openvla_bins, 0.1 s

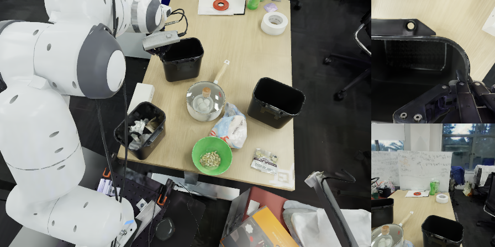R -107 -293 956, 7 45 89, -96 26 -6, 4. Camera 885, -1 -44 -90

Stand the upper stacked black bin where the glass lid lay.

128 129 130 128 128 128 0
